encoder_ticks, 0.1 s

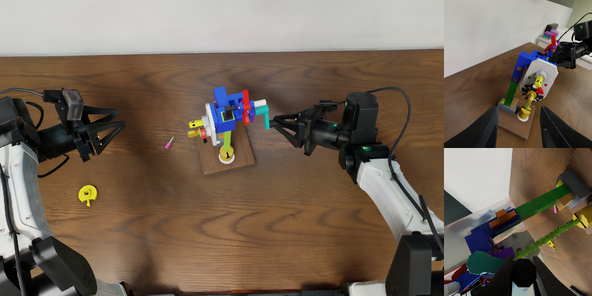R joints 2 92 58 -2 -54 81, 403 -103 213, 45 82 -36, -49 -11 -87, 16. L joints 25 98 87 -69 79 64, 368 246 314, 47 -86 -19, -83 -50 25, 35. Camera 50 42 932, 38 -1 -93, -3 -100 0
2070,3097,2704,2028,1438,2973,16,2337,3158,3033,1265,2951,2782,35

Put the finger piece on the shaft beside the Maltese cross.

2066,3068,2694,2015,1431,2967,0,2337,3158,3033,1265,2951,2782,35
